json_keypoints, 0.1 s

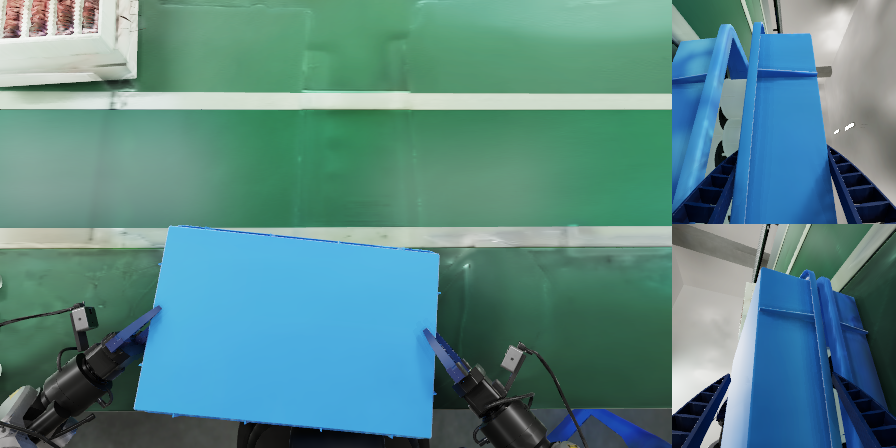R 272 -190 143, 79 57 -24, -3 -35 -94, 102. L 317 321 146, 67 -74 -1, -1 -3 100, 76. Camera 294 6 978, 23 -2 -97, -1 -100 2
{"right": {"points": [177.3, -258.1, 171.8, 273.3, -168.2, 200.6, 269.9, -211.0, 86.2]}, "left": {"points": [237.3, 410.8, 147.7, 316.7, 320.0, 194.0, 318.1, 323.0, 98.1]}}

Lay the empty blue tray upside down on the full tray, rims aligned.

{"right": {"points": [172.3, -285.2, 184.0, 268.9, -195.4, 211.2, 265.4, -240.4, 97.6]}, "left": {"points": [237.0, 408.7, 152.5, 317.4, 315.6, 199.9, 318.9, 325.6, 91.1]}}
